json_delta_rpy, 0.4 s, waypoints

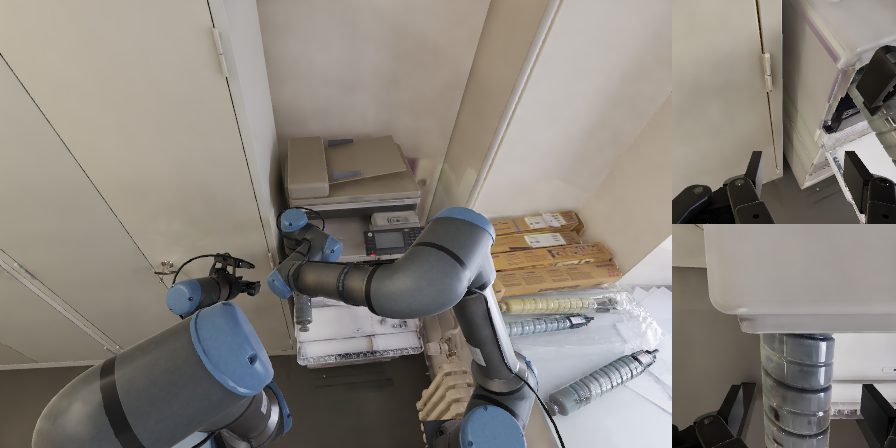R 524 105 46, 0 0 -100, 5 -100 0, 80. L 468 267 134, 62 -25 -75, -37 -93 1, 58. Camera -106 16 983, 69 -3 -72, -5 -100 0

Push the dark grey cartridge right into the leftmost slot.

{"right": {"position": {"x": -1.8, "y": -43.6, "z": 100.8}, "rotation": {"roll": 0.1, "pitch": -0.1, "yaw": 0.0}}, "left": {"position": {"x": -0.1, "y": 0.0, "z": 0.0}, "rotation": {"roll": 0.0, "pitch": 0.0, "yaw": -0.1}}}
